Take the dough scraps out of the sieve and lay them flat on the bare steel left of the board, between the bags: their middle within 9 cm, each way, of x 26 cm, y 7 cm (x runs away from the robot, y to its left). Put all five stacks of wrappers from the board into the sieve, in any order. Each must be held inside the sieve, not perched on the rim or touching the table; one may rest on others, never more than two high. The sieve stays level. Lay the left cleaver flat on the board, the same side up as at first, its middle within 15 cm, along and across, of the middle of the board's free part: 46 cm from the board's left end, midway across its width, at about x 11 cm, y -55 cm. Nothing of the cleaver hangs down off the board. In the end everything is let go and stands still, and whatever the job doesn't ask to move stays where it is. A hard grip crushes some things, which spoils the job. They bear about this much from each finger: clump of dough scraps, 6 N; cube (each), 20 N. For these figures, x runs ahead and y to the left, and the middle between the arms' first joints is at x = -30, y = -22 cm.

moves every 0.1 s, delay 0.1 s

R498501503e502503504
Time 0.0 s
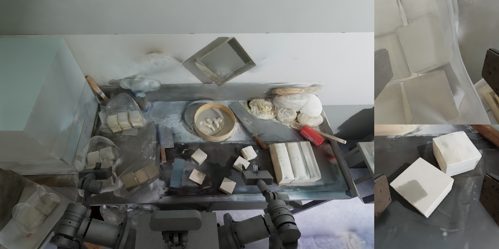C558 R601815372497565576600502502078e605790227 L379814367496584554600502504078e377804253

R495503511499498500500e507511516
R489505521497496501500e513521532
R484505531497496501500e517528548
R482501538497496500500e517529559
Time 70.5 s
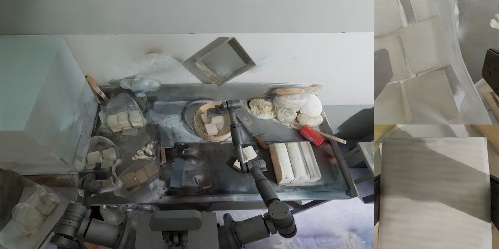C558 R558817471495591542599498516074e585772355 L379814367496584554600502504078e377804253

R519496527505493503500e512488509
R514496521504494502500e510491506
R511496515503496501500e507493505
R507497509502498501500e504496502
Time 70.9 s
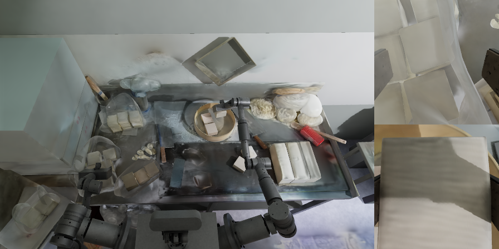C558 R565815481488588546597500525074e589768358 L379814367496584554600502504078e377804253

R502499504e501499501
hold
hold
hold
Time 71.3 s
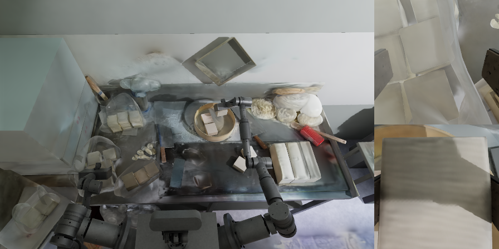C558 R566815482487588547597500526074e590768358 L379814367496584554600502504078e377804253

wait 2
R499518501e500504497
R499554501e500511493
R500561499e500512492
R501533497e500507495
R500506499
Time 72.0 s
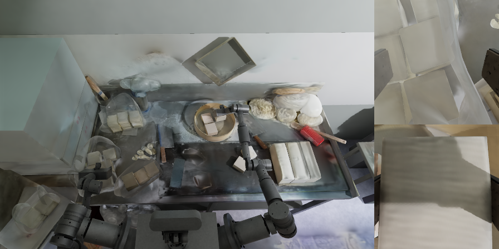C558 R565834481487588546597500526074e590770356 L379814367496584554600502504078e377804253

hold
hold
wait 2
R500502500
R500503500
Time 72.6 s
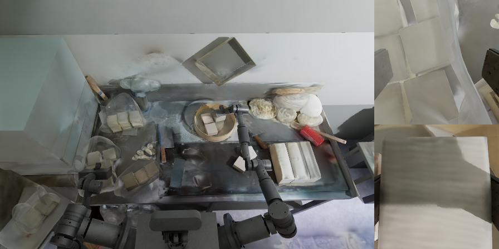C558 R566834482487588547597500526074e590770356 L379814367496584554600502504078e377804253

R499504500
R500504500
R500503500
R500503500
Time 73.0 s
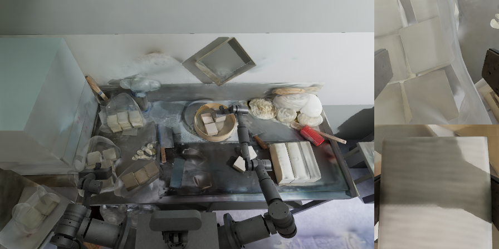C558 R566836482487588547597500526074e590770356 L379814367496584554600502504078e377804253

R500504500
R499504500
R499504500
R500503500
